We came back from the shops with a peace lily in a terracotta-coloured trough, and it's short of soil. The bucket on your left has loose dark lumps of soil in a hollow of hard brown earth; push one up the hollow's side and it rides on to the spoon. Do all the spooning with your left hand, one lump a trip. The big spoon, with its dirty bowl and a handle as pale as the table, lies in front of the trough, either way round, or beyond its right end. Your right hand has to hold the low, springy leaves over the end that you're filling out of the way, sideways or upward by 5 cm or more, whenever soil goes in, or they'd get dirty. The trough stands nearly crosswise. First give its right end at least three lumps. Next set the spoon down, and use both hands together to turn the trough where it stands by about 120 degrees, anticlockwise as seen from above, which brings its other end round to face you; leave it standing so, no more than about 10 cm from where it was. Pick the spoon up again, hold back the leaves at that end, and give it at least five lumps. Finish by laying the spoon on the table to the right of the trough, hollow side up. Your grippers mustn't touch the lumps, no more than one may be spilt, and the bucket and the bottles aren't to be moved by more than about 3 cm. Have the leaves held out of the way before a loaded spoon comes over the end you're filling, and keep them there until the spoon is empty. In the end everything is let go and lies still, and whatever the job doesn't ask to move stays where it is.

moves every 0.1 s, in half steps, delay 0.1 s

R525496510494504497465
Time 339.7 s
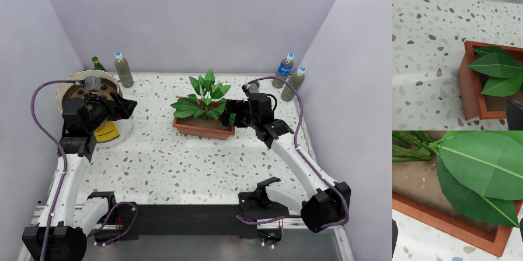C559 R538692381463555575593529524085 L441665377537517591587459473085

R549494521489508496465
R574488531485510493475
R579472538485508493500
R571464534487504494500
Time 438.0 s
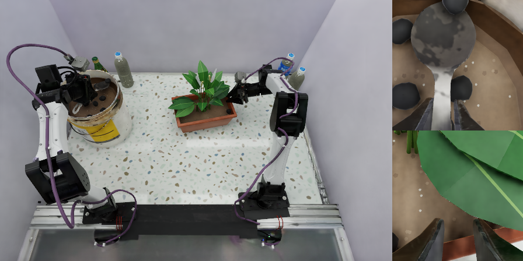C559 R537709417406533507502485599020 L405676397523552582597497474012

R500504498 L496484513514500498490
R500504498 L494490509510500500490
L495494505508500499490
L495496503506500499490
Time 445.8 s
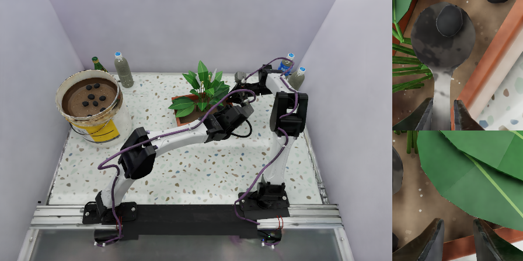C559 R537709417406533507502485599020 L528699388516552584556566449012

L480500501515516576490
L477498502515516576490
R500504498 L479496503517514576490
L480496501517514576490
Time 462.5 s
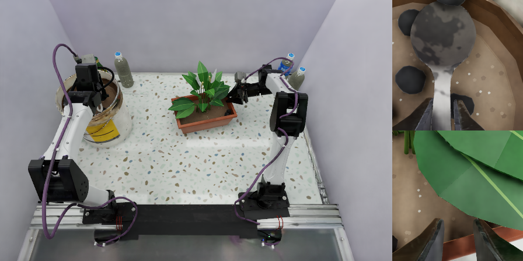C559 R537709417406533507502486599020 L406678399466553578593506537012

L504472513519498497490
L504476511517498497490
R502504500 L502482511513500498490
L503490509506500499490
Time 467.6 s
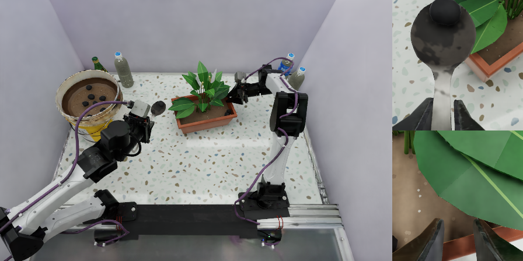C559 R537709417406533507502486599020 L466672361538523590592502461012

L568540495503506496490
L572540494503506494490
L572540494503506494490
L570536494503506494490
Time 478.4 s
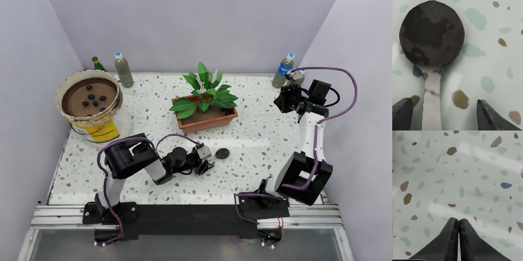C559 R585686399465548580592501539000 L523733351590524537539500408044

hold
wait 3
R484514487 L498474502
R466526476 L498446502
R445538464500504498500 L497418504
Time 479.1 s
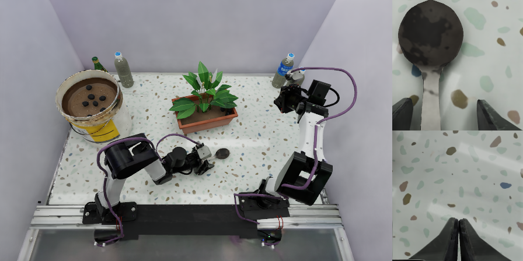C559 R584688399465549580592502539000 L523733351589525537538499408044

R436532459504504499500 L499394506
R443522464509506497500 L499398506502498502500
R449524467509508497500 L486416512496498511500
R449528469507510497500 L474426520492498521500
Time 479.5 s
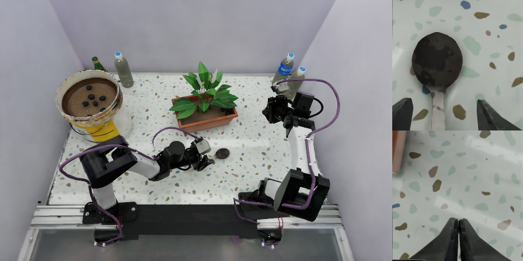C559 R573696391464550579591502541000 L522719351590524537539500408044

R445534468504510499500 L461428526489498527500
R467518482504510499500 L471450517492500523500
R469518482504512499500 L464468510491504529500
R467522482506514499500 L458488507488506534500
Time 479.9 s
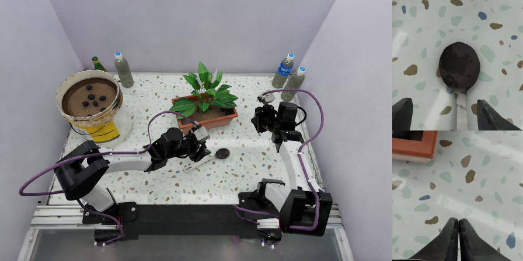C559 R563702385464550579591501541000 L517708355586532539542498409044

R450536469504512499500 L445486515487504538500
R465522478504510501500 L461474514493504527500
R472522497506514501500 L455464517493506527500
R470530511508516501500 L446468521490508533500
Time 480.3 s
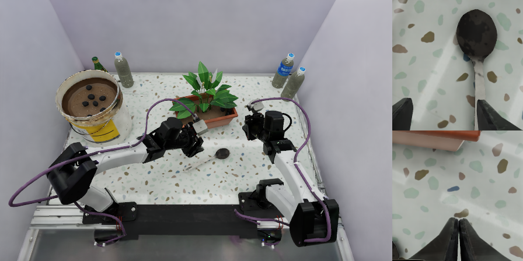C559 R554708380464550578591501541000 L510707358580548537543497410044

R466536508506514499500 L447468525490508533500
R465540526506512501500 L446472542493510531500
R479530551508514501500 L450490542491514529500
R489516555512514502500 L462506534492514525500
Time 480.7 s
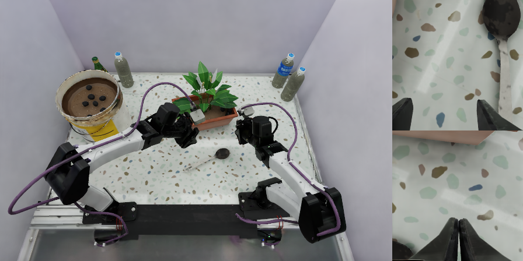C559 R548716379465552578592501540000 L503702364573559535544499410044

R491508551512510502500 L472518536492516521500
R493498543514508502500 L487518530496518513500
R492486545517506505500 L496510536499518508500
R493492539511504504500 L500502538503516505500
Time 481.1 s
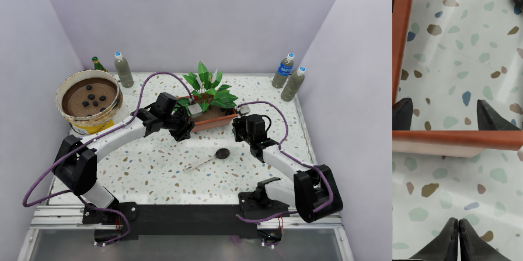C559 R546721385469553579593500537000 L497705371568567530542498409044

R495488530512504502500 L504496533504516501500
R498482522510502502500 L509492528506514499500
R497478518510502502500 L510490526504514499500
R500480514508502501500 L510492524504512499500
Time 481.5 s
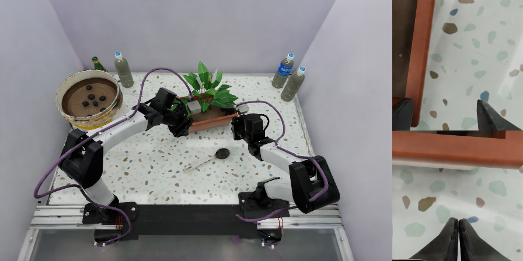C559 R546723388469551580593500536000 L495707375567569528540498408044

R500482512508502501500 L510490524504512499500
R500482512508502501500 L510492522504512499500
R500484510506502501500 L509492520504510499500
R501488508 L509490516505510497500
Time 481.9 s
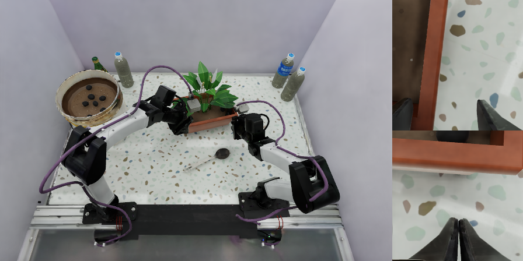C559 R546722389469550581593500536000 L495708378568569526538498408044

R501490506 L510488512504508499500
R499490506 L513486508505508497500
R499492504 L513486508504508499500
R499492504 L513486508504508499500
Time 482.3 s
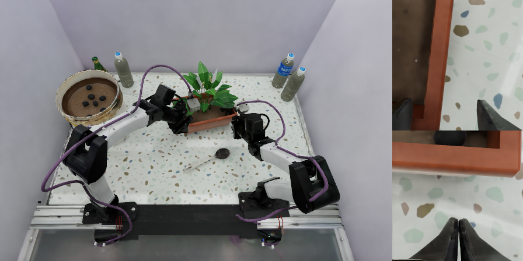C559 R546721389469549581594500535000 L495708379568569526538498408044

R499492504 L513486508504508499500
R497492504 L511488506504508499500
R498494502 L506496499502506498500
L503500496
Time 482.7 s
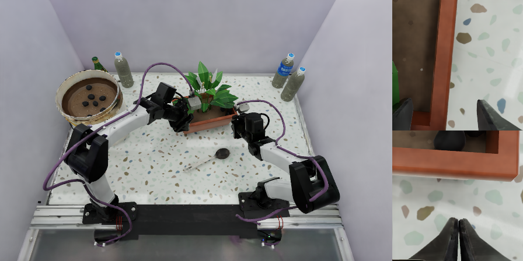C559 R546721389469549582594500535000 L496707380569568526536499407044

L501502496
hold
hold
hold
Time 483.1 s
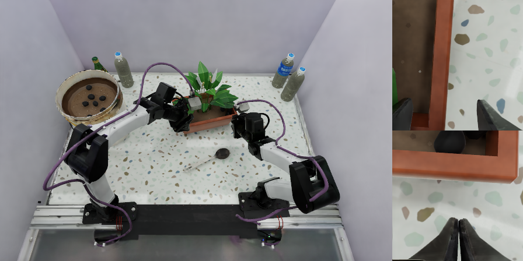C559 R546720390469548582594500535000 L497707380570567525534499406044

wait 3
R499504506 L508518501
R496506513 L515532505
R494508521 L523546506
R491510527 L527554507
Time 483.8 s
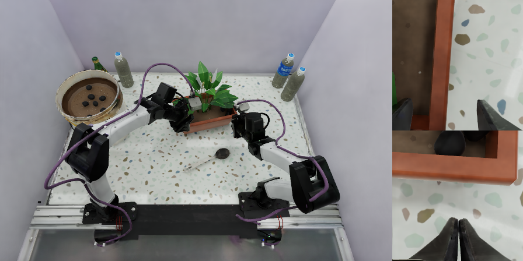C559 R545720390469548582594500535000 L497708380570568524534499406044

R491508529 L527548495
R491504529 L527536486
R492500525 L520520489504492499500
R494500523504496501500 L515510494504490499500
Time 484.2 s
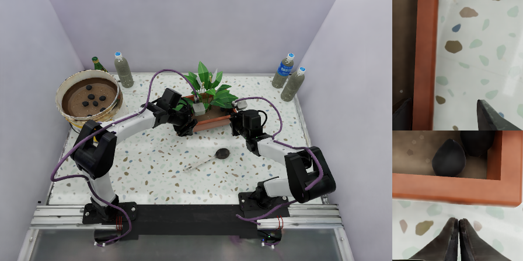C559 R544722393469549581594500535000 L501715379570568523532499405044

R496500522502494500500 L512506490502488500500
R498500524502490500500 L513504486500486500500
R500500526502486500500 L516504480498484500500
R497500528502482500500 L516502476498482500500
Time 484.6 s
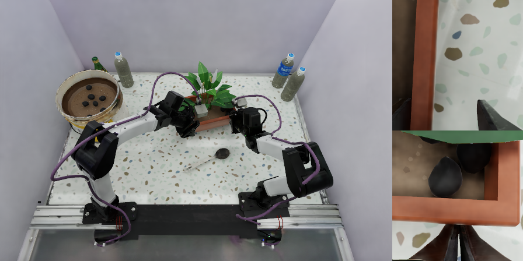C559 R544722396469549581593500536000 L503716379569568526535501406044

R493498531502478500500 L517502474498480500500
R490496535504474499500 L517502472496476499500
R486494534504470499500 L519502475496474499500
R484496532504468499500 L516502476494474499500
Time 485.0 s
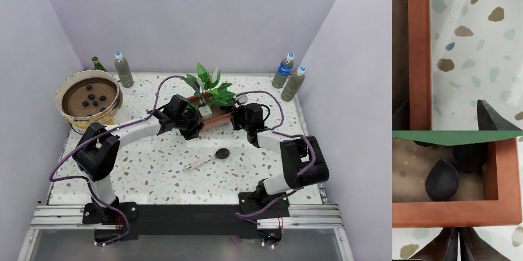C559 R545722401464550579591501541000 L507716377567567531541502409044

R482496531504468501500 L516502478496472499500
R481500529502468500500 L518502481496472499500
R481502527502468500500 L519502483496472499500
R480502525502468500500 L519502483496472499500
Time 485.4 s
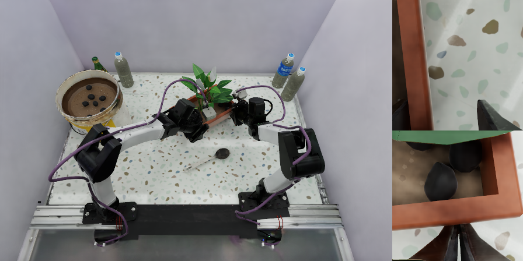C559 R545721406456549576587500550000 L510716375564568537549502413045

R478504525500468500500 L520500489496472497500
R478504523500468500500 L524502492496474497500
R478506523500468500500 L527502495496474497500
R478508521500468500500 L531502497496474497500
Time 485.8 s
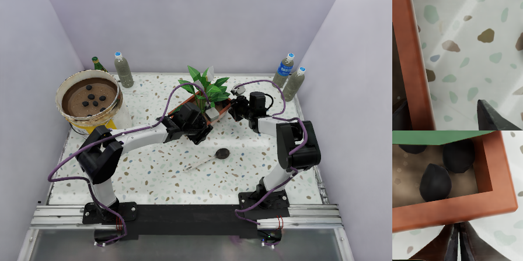C559 R543721411448548571581500559000 L512716374559568544557503418045

R476508520498468502500 L533502499496474497500
R472508520498468502500 L533502499496474497500
R471510517498466502500 L530502501496474497500
R469512513498466502500 L530502501496474497500
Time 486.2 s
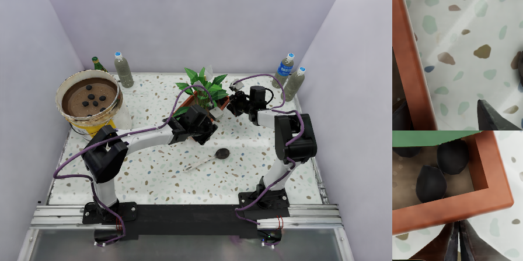C559 R541721416441548565574499567000 L516716374555568549565503424045

R468512511496466501500 L530500503496474497500
R468512509496466501500 L530500503498474498500
R464512508495466503500 L528500505498474498500
R462514506493466503500 L528502505498474498500
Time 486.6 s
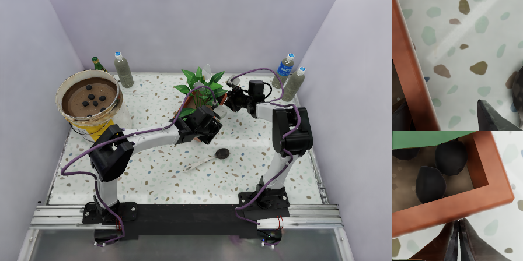C559 R538720421435548559566498575000 L520716376549568555572503431045

R463516504493466503500 L527502507498474498500
R461516501493466503500 L527502509498474498500
R460518499493466503500 L527502511498476498500
R458518497493466505500 L525502510496476497500
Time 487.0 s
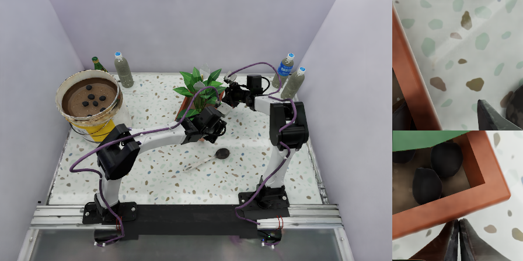C559 R534720426429548552558497581000 L524716377544568559579503438045

R454518494491466505500 L524502512498476498500
R451518492491466505500 L522502514498474498500
R445518489491464505500 L522502514498474498500
R444520486491464505500 L522502516498474498500
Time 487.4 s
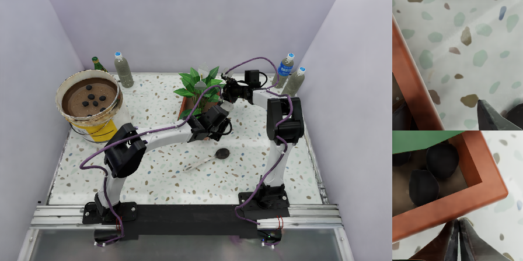C559 R531720430425548546550496586000 L527716380539568562584503445045

R442520484489462504500 L519502518500474498500
R441520480489462506500 L517502517500474498500
R441520478489462506500 L515502519500474498500
R440522473487464506500 L515504521500474498500
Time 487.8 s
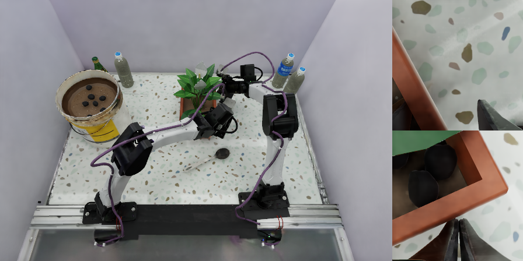C559 R526720434421549538541495591000 L529716383532568566588503453045

R440522471487464506500 L514502523501474496500
R438522469487464506500 L512504522502474498500
R437522465485462508500 L510504524502474498500
R439522463485464508500 L508504524502476498500
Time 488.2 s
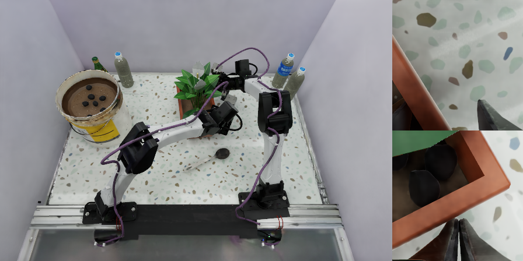C559 R520720437418549530531494595000 L531716387526568568592503462045

R448522459483468507500 L505504517502480498500
R453522455483472507500 L501504516502480498500
R457522456483474507500 L501504516502482498500
R457520456485474508500 L501504516502482498500
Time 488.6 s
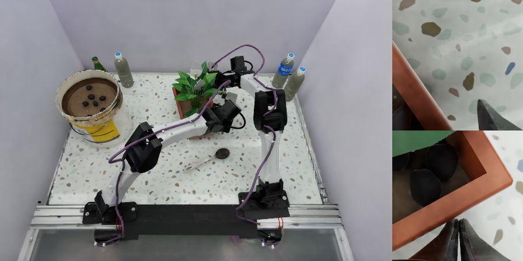C559 R516720438416550523522494597000 L532716389521568570595503468045

R456522458484474509500 L501504518502482498500
R455522456482474509500 L501504518503482496500
R461520457482478509500 L502504514503486496500
R465520455482480509500 L502504511503488496500
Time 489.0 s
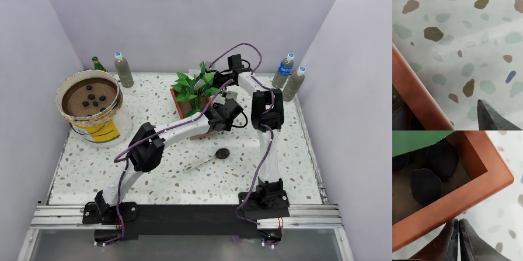C559 R513720438415550518517494598000 L533716390518568571596503472045

R471520455482482509500 L503504507503492496500
R473518457484484509500 L503504507502492498500
R475518459484486509500 L503504507502492498500
R475518459484486509500 L503504507502492498500
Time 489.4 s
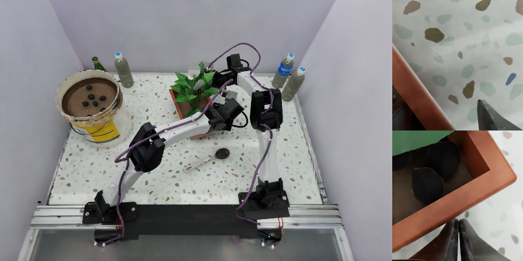C559 R512720437415550516515494599000 L533716391517568571596503474045

R476518461484486509500 L503504505502494498500
R481516466486490508500 L501504504
R488508478491492505500 L502504502
R494498489 L502504502
